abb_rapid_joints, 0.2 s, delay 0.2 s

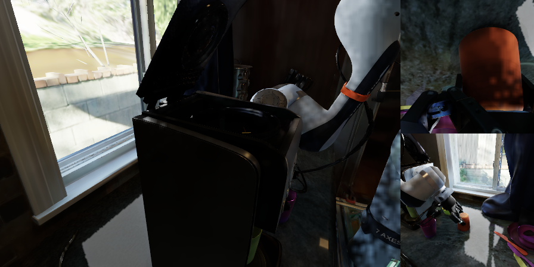R joints -21 -14 15 -163 -70 152 122, 384 -100 50, 24 -52 -82, 91 42 -1, 66. Camera 240 538 446, 41 -83 -39, -90 -44 0
MoveAbsJ [-20.5,-13.8,15.2,-163.3,-69.8,151.9,121.5], vmax, fine, tool0;
g_MoveTo 66.4;

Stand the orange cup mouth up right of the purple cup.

MoveAbsJ [-9.2,-19.4,-2.9,-162.5,-28.0,150.0,76.8], vmax, fine, tool0;
g_MoveTo 26.6;
